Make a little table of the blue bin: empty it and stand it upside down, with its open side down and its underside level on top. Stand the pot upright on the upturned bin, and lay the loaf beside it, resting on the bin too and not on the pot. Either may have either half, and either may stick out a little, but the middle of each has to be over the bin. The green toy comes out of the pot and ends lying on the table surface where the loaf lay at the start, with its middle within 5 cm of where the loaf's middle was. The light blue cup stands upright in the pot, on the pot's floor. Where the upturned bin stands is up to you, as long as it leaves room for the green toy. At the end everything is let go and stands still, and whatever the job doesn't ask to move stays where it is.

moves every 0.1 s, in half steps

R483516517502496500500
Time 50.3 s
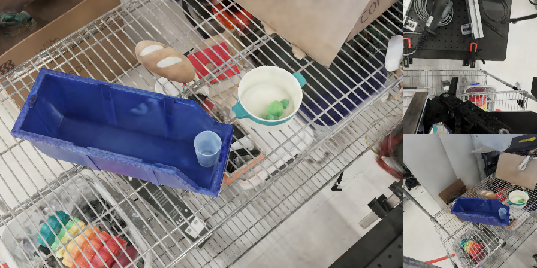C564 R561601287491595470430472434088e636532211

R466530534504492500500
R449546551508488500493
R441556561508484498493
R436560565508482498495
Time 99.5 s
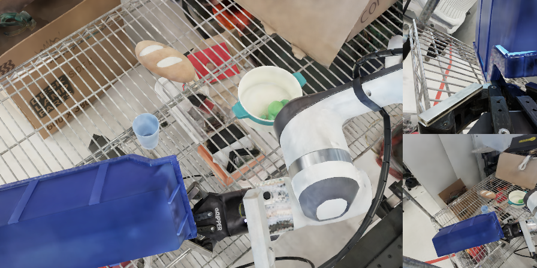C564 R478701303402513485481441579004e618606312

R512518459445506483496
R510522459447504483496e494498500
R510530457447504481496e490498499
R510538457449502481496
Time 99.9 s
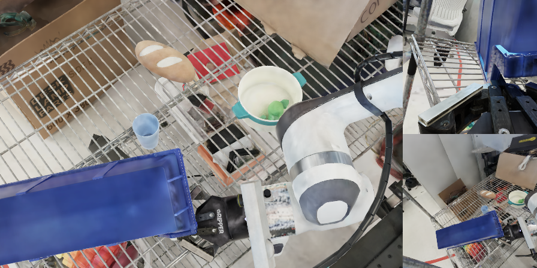C564 R479703302402515487483466592004e618606312

R508540458453502481496
R506538460461500484496
R502536466467498486496
R500534468473498486496
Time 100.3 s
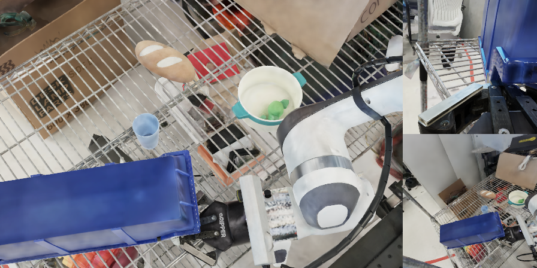C564 R480706301402517487484485598004e617606312

R498534470475498489496
R498536470477498489496
R498536468479498489496e476510501
R496532468484496491496e478510501
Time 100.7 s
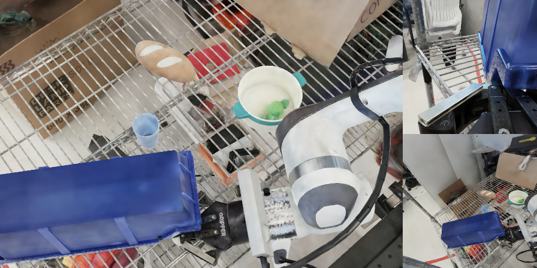C564 R480709301403519487486497599004e616607312

R496526466490496493496
R496518466494494496496
R496514468496494496496
R496512468496494498496
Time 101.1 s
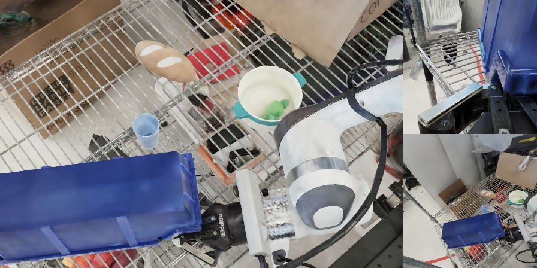C564 R480711301403520486486499599004e615607312

R496510468498494498496
R498508470
R497506476
R501506484
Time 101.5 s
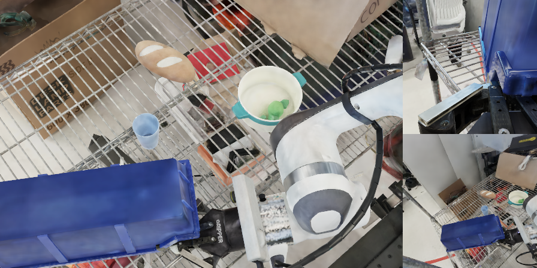C564 R479712298403520485484500599004e613607312

R503504490
R504502496
R504500500
R504498500
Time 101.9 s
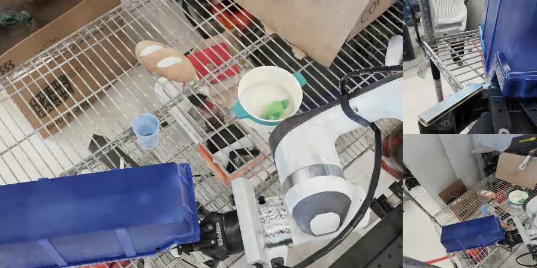C564 R479712297404521484483500599004e613608312

R504496502
R502496502
R502494502
R502494502
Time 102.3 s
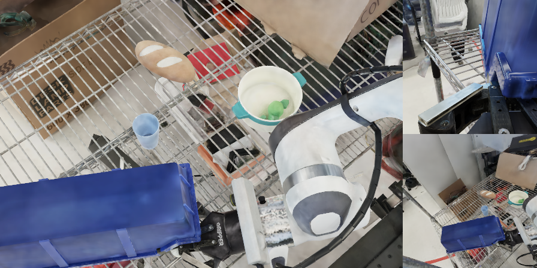C564 R480713297404521484483500599004e613608312

R500494502
R500494502
R498494502
R498494502
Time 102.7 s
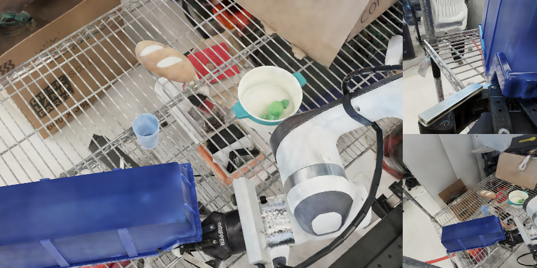C564 R480712297404521484483500599004e614608312

R496496502
R496496502
R498496500500502500526
R498498500500502500526
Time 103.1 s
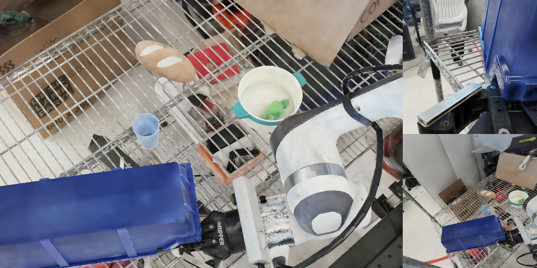C564 R480712297403521484483500599011e614608312

R498500500500502500524
R502504500500502500514
R502506500
R502506500
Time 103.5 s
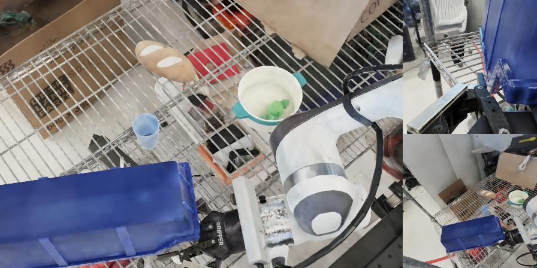C564 R480711297403520484484500599030e614608312

R502506502
R502504502
R502504504
R502504502
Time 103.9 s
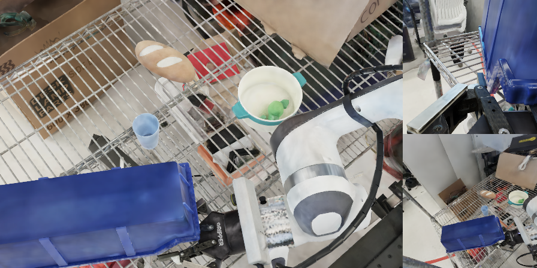C564 R480711297403520484484500599030e614608312

R502504502
hold
R518504503500500492500
R534504506503498486500
